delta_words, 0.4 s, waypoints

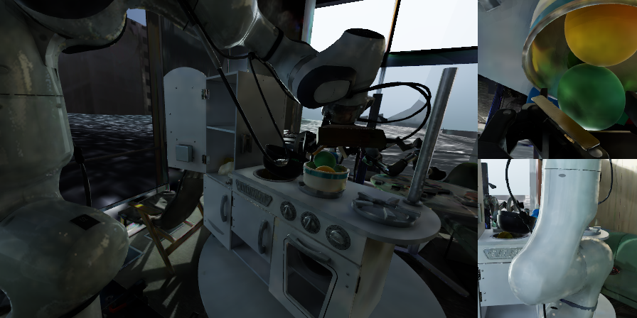R 273 140 582, 14 84 53, -97 2 23, 78. Camera 687, 1 24 97, 100 -4 0

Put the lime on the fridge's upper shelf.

R left 4 near 2 tipleft 1 close 44
